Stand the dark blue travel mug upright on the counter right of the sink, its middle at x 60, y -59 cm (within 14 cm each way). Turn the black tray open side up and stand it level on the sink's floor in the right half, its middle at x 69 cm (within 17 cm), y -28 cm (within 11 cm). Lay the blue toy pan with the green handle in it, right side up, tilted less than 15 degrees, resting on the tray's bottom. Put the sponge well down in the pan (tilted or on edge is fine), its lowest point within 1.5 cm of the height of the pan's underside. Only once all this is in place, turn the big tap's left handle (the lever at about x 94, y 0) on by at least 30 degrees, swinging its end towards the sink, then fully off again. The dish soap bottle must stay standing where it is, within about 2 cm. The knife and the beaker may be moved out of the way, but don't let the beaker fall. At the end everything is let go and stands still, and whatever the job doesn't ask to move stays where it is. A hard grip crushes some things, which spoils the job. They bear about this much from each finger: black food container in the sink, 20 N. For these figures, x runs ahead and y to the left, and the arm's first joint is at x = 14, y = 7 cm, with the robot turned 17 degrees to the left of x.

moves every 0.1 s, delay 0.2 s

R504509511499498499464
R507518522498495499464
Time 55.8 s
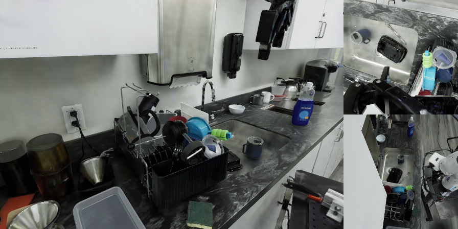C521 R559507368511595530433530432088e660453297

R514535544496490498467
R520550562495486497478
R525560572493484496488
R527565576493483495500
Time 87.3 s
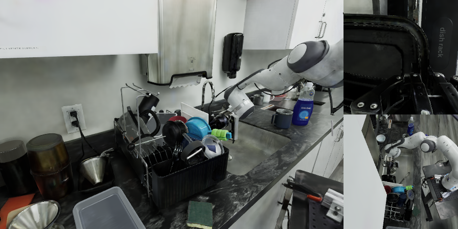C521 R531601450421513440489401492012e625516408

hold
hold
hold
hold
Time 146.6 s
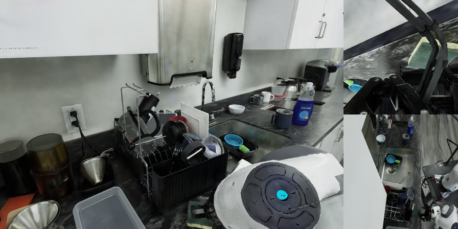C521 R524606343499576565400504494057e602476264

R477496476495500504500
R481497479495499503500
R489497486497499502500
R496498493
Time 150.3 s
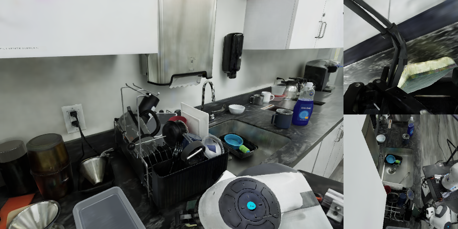C521 R516617347495578562400499492088e589486264

R502499499
R500496499
R499495499
R499495499
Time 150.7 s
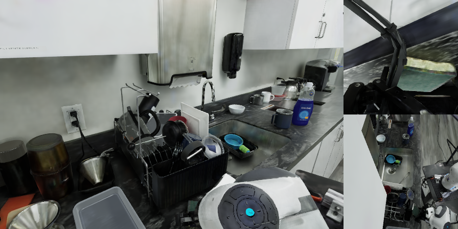C521 R517619347495578562400501492088e588487264

R499495499
R500495499
R501496498
R502498497
R503499498
R504499499
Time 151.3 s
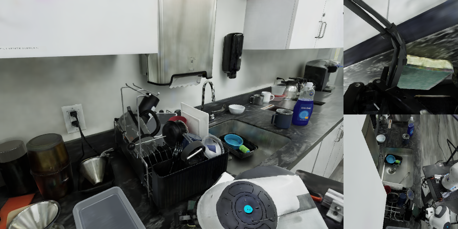C521 R516618347495578562400500492088e588487264

R504499500
R504499501
R503500501
R502500501
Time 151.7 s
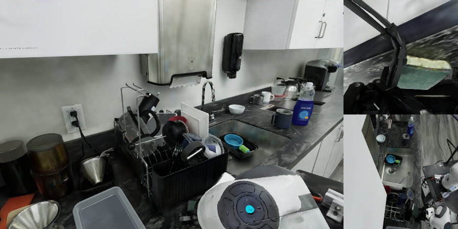C521 R516618347495579562400500492088e588486264

hold
hold
hold
hold
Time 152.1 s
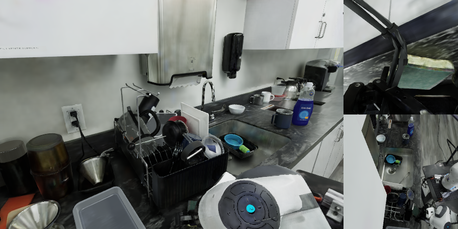C521 R517618347495579562400500492088e588486264

R500500500500500500460
R500500500500500500460
R500500500500500500460
R500500500500500500460
R500500500500500500460
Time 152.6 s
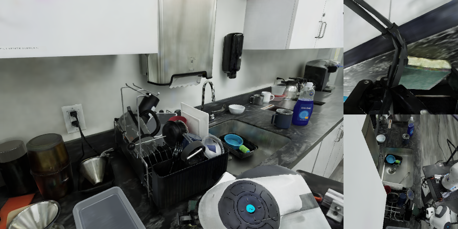C521 R517618347495579562400500492070e589486264

R500500500500500500460
R500500500500500500460
hold
hold
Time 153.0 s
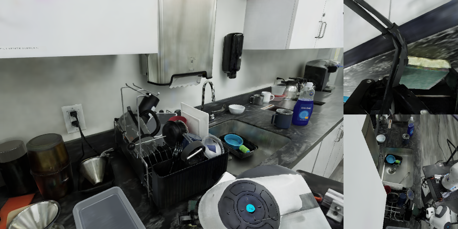C521 R517618347495579562400500492070e589486264

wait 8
R501498494
R502495488
R505487475
R507481465499499500490
R507456467493496499490
R506435474487494498490
R507416485481492496490
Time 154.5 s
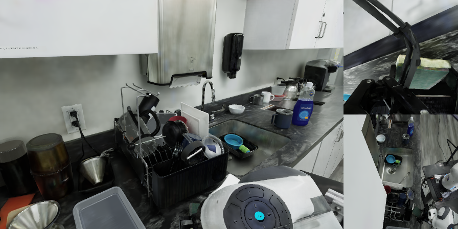C521 R517614341495579562400500492070e594482264

R510411490476491494490
R514439491478493493490
R515449488478493493490
R512467487483493494490
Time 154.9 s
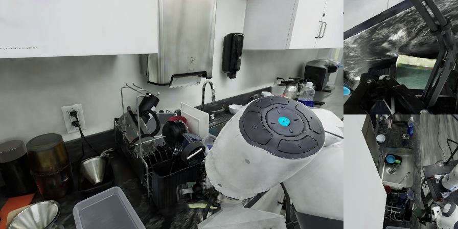C521 R515588338491584553401499485070e609464273

R506454489484492495490
R502460490488492497490
R504446498486492497490
R502455499489493499490
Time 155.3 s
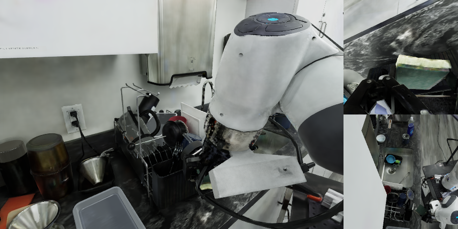C521 R519575337494593536402502480070e619450290

R504436503485492499490
R520436520484494499490
R536434538483496499490
R550446554485498501490
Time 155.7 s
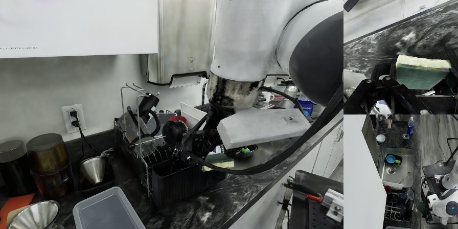C521 R523563339498598522403504475070e628446297

R559458561486500502490
R565469563488501502490
R568475564489501502490
R567479568490504502490e508502497
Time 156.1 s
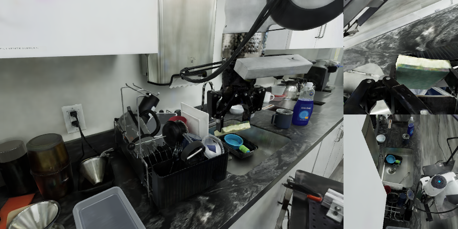C521 R541549359503600503403503475070e637446298

R566482573491506502490e498497506
R561490578492511502490
R556498581493515502490
R546509585494521502490
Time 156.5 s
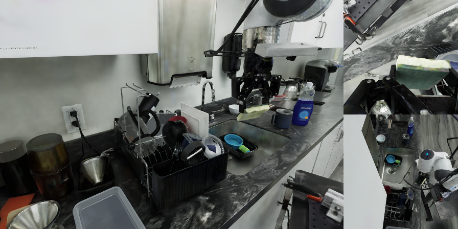C521 R561547377503600492402502482070e638446300

R538517589495526503490
R530526595497531503490
R525533598499534503490
R523537600500537503490
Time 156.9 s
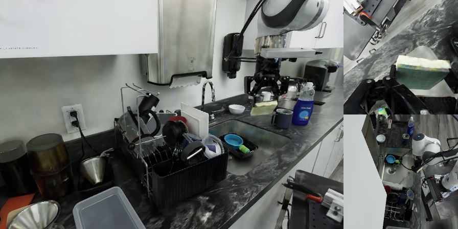C521 R580553403499599483400500509070e631442315

R522538601500538502490
R523538603500539502490
R522537604500540503490
R521537605500540504490
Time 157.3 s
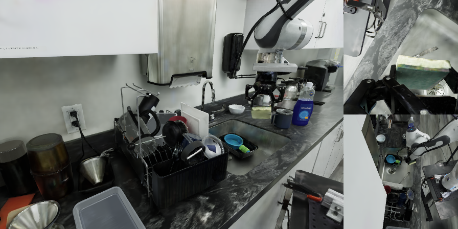C521 R590565425493598483409500540070e625442336

R519537605500540505490
R513538603500537506490
R508540602500535506490
R500543597500531508490
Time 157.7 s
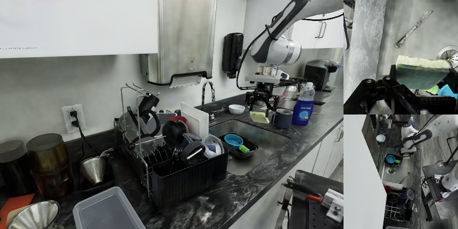C521 R600580450486598484431502572070e623449361

R494544594500528509490
R488545589500524510490
R484545586500522511490
R479545582500519512490
